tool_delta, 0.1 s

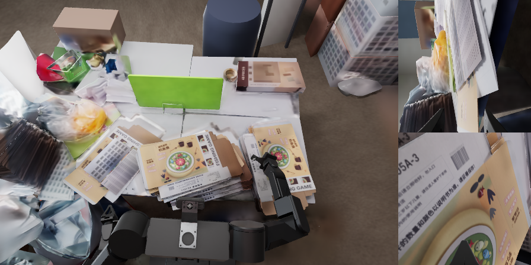R 408 1300 613, 5 61 79, 34 -76 56, 0. L -482 1357 312, -19 24 95, 5 97 -23, 33. Camera 1410, 1 86 51, 100 -1 0

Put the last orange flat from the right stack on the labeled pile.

R480504514501493506500 L500500500500500500501
